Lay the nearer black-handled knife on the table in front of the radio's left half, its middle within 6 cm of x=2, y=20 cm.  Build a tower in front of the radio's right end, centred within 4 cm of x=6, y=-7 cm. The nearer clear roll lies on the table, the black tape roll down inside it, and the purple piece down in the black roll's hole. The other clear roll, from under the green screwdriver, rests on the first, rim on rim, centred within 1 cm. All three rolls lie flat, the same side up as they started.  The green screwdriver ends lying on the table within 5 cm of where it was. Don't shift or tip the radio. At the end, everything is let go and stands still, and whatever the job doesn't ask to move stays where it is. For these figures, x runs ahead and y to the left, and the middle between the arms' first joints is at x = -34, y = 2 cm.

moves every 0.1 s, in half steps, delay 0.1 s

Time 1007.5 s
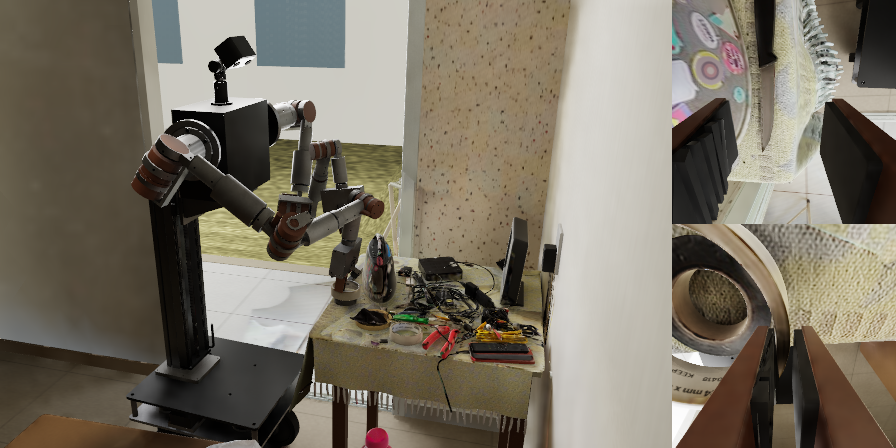C520 R502704665484599502464496407006e464643606 L511684736513598485408518534036e476678780

R499504498
R497502499
R497504499
R500506500
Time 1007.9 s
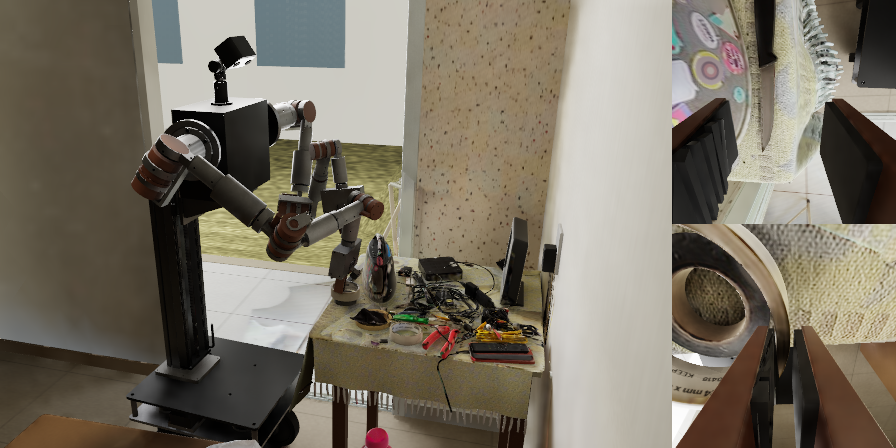C520 R502705665484599502464496407006e464644605 L511684736513598485408518534036e476678780

R500504500
R500504500
R500504500
R498504501
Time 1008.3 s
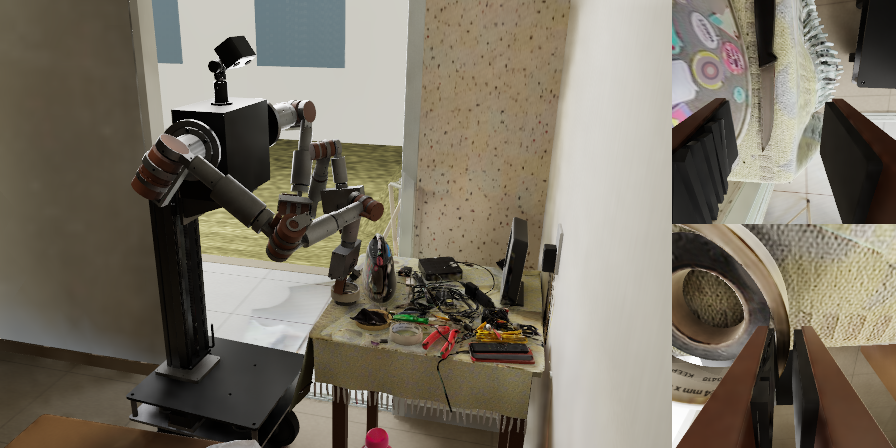C520 R502706665484599502464497407006e464644605 L511684736513598485408518534036e476678780

R498506501
R500506500
R500504500
R500504500
